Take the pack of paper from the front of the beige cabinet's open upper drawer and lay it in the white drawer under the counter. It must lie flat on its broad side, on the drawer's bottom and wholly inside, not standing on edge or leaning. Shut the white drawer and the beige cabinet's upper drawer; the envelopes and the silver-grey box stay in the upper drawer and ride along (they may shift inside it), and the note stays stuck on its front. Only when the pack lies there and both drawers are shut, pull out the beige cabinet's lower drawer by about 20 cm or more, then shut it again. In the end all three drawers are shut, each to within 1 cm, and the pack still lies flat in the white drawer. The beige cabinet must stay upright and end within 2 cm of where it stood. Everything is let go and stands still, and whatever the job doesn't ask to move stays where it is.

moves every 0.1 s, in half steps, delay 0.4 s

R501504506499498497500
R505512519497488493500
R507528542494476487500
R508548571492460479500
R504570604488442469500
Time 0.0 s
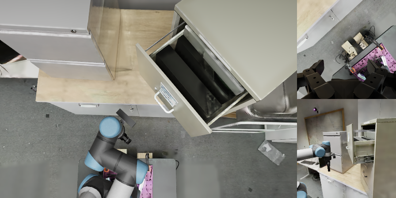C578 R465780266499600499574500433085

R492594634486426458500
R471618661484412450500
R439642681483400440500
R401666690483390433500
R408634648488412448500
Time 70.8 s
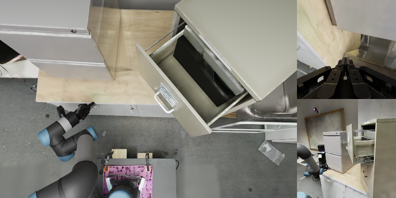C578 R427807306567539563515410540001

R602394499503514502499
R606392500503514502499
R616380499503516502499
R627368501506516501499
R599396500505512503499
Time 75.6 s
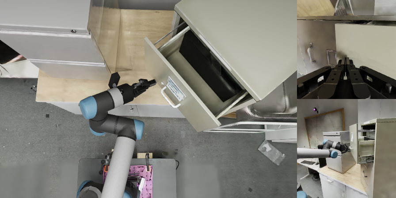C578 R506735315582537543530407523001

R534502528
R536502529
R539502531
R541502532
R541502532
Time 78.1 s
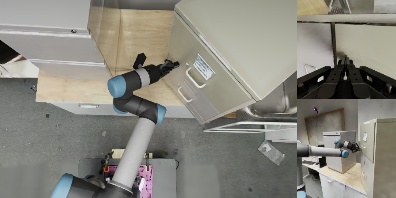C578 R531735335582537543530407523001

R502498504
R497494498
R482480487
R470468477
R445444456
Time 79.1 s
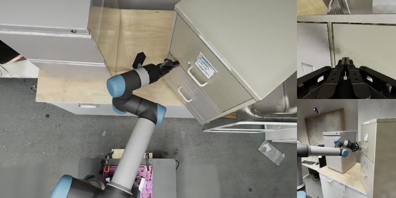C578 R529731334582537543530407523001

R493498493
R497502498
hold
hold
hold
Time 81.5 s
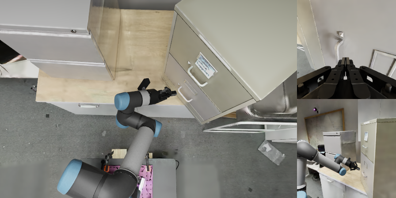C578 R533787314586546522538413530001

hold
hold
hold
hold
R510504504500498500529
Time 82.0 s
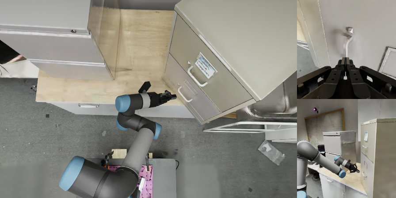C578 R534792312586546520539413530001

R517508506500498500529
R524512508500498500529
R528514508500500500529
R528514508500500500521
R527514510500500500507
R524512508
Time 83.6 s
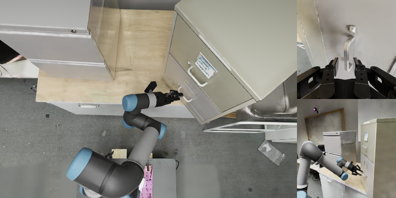C578 R541796313586546520539413530030

R509502505
R509502505
R509502505
R507502507
R507502507
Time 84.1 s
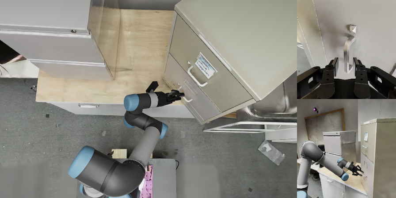C578 R543797313586546520539413530030

R507502507
R509502505
R509502505
R507502504
R507500504
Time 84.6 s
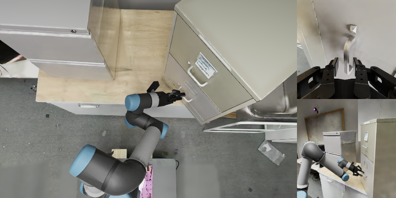C578 R544798314586546520539413530030

R504500505
R504498505
R501498506
R501498506
R500498504
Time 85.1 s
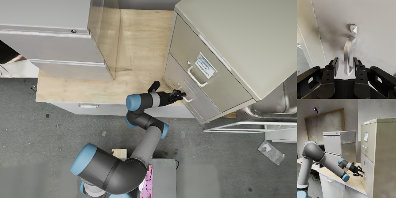C578 R546798314586546520539413530030

hold
hold
hold
hold
hold
R500500500500500500470
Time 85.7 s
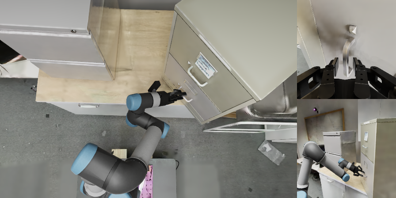C578 R546798314586546520539413530030

R500500500500500500470
R500500500500500500470
hold
R500500500500500500479
R498502499499500502489
R498502499499500502489
R498502499499500502489
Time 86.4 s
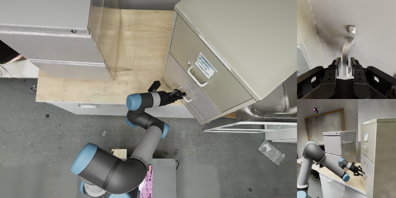C578 R546798315586546520539413530016

hold
hold
hold
hold
R497502498
R496502495
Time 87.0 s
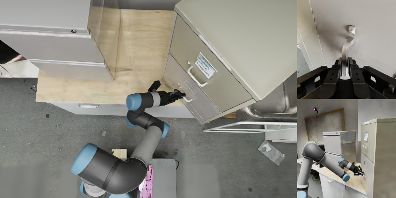C578 R546798314586546520539413530011

R493502493
R487502490
R482502487
R478502482
R473502479
R470502477
R466502472
R462502470
R459502468
R457502466
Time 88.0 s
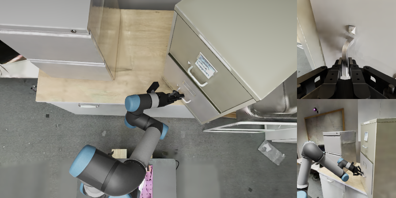C578 R544798313586546520540413531011

R457502466
R457502466
R457502466
R456502465
R466502472
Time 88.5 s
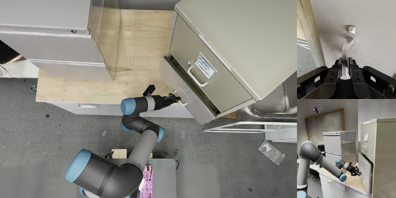C578 R539798309586546520540413531011

R466502472
R466502472
R462502470
R461502469
R457502466
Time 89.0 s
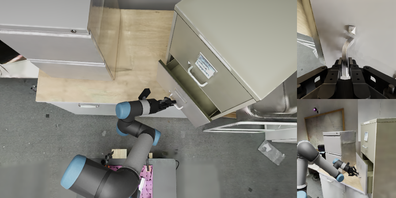C578 R533798304586546520540413531011

R457502466
R457502466
R457502466
R466502472
R466502472
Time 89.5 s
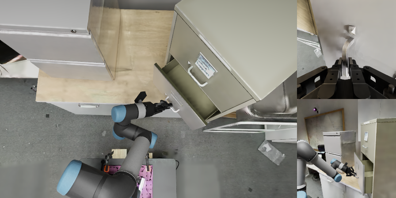C578 R528798300586546520540413530011

R466502472
R462502470
R461502469
R459502468
R457502466
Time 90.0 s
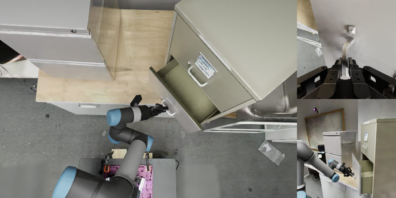C578 R523798296586546520540413530011

R457502466
R457502466
R466502472
R468502476
R470502477
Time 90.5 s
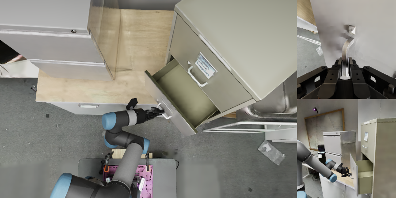C578 R517798292586546520540413530011

R470502477
R472502478
R472502478
R475502480
R477502481
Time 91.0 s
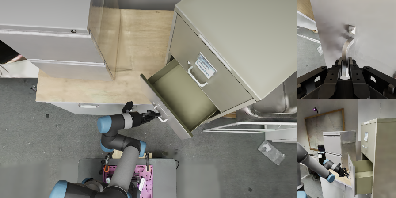C578 R512798288586546520540413531011

R478502482
R480502483
R481502486
R482502487
R484502488
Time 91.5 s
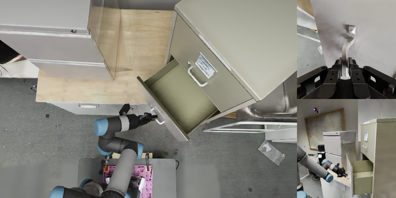C578 R509798285586546520540413531011

R486502489
R487502490
R487502490
R489502491
R489502491
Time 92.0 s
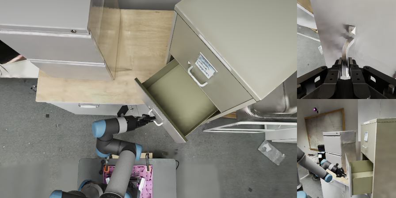C578 R507798284586546520540413531011

R489502491
R491502492
R491502492
R491502492
R491502492
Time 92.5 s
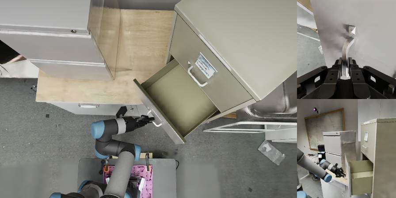C578 R505798283586546520540413531011

R491502492
R491502492
R491502492
R493502493
R494502494
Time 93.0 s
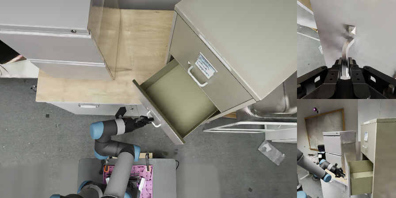C578 R504798282586546520540413531011

R493502496
R495502497
R495502497
R497502498
R497502498
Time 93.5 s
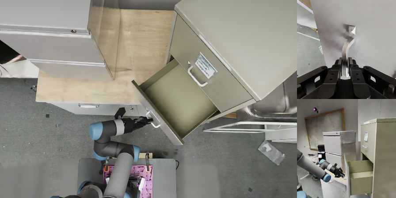C578 R504798281586546520540413531011

R497502498
R498502499
R502502501
R505502503
R509502508
R514502511
R519502514
R523502519
R527502521
R532502524
R535502527
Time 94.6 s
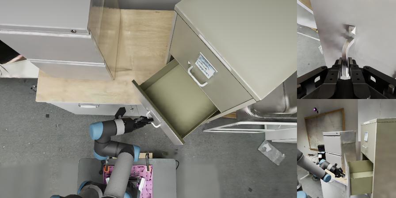C578 R504798282586546520539413531011

R538502530
R539502531
R541502532
R541502532
R541502532
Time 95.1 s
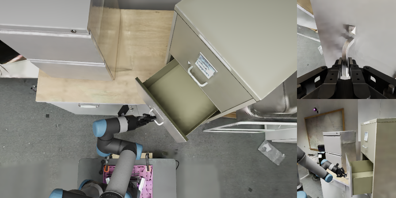C578 R508798285586546520539413531011

R541502532
R532502524
R534502526
R534502526
R537502528
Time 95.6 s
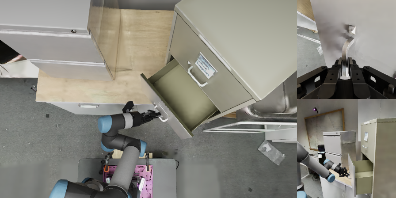C578 R513798289586546520539413531011

R538502530
R539502531
R539502531
R541502532
R541502532
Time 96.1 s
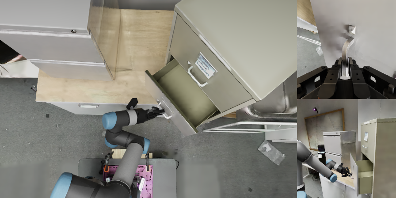C578 R519798293586546520539413531011

R534502526
R534502526
R534502526
R535502527
R538502530
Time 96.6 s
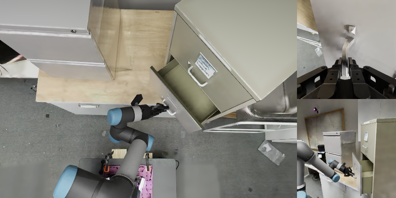C578 R525798298586546520539413531011

R539502531
R541502532
R541502532
R541502532
R532502524
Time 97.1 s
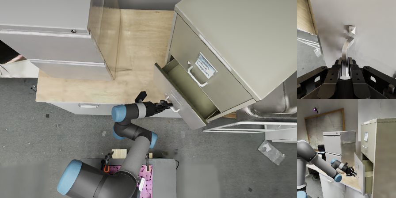C578 R529798302586546520539413531011

R530502523
R528502522
R528502522
R528502522
R527502521
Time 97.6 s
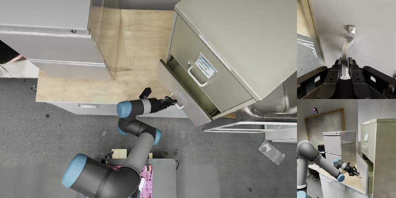C578 R535798306586546520540413531011

R523502519
R523502516
R521502515
R519502514
R518502513
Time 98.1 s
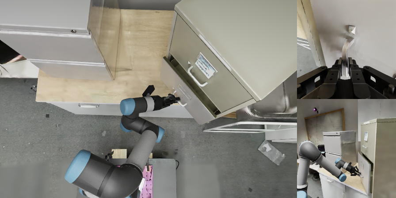C578 R539798309586546520539413531011

R516502512
R514502511
R513502510
R511502509
R511502509
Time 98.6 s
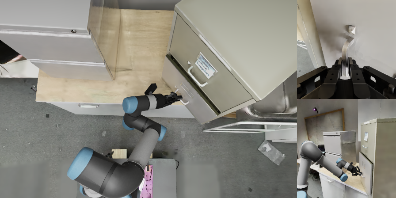C578 R542798311586546520539413531011

R509502508
R509502508
R509502508
R507502507
R507502507
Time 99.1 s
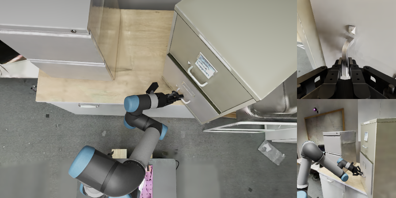C578 R543798312586546520539413531011

R509502505
R509502505
R507502507
R509502508
R509502508
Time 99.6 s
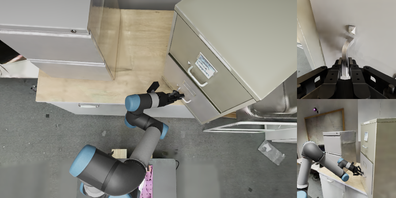C578 R544798313586546520539413531011

R509502505
R505502503
R503502502
hold
hold
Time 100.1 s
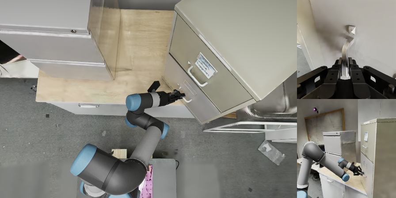C578 R545798314586546520539413531011

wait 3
R502502501500500500527
R502500501500500500527
R497498501500500500527
R496498500500500500527
R488492497500500500522
R482486496500500500508
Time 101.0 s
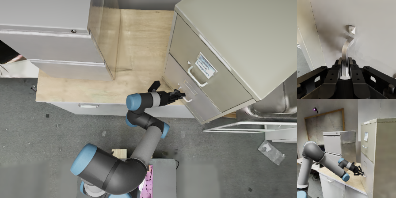C578 R546798314586546520539413531011

R463470491
R447458486
R423440480
R403424475
R385412469
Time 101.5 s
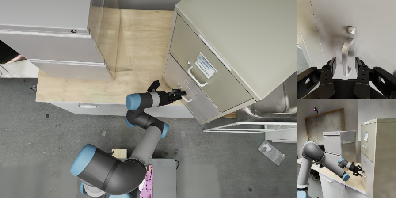C578 R545797314586546520539413531038

R375404467
R402424472
R431448478
R460470485
R480486490
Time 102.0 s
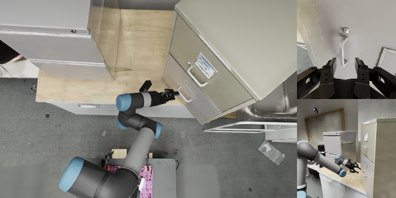C578 R533788312586546520539413531038

R490494494
R496496495
R498498496
hold
hold
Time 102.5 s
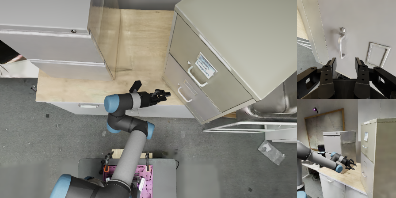C578 R523780310586546520539413531038

hold
hold
hold
hold
hold
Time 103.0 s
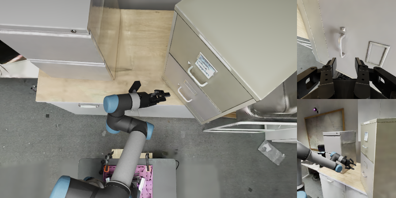C578 R522780309586546520539413531038

hold
hold
hold
hold
hold
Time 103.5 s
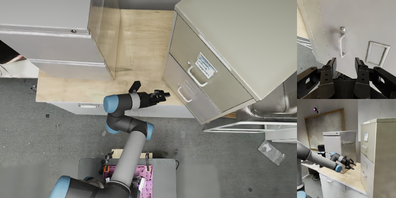C578 R522780309586546520539413531038

hold
hold
hold
hold
hold
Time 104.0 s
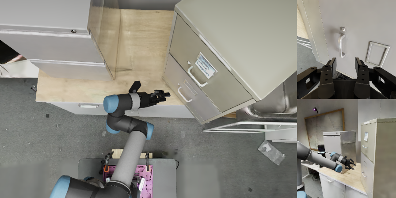C578 R523780309586546520539413531038

done
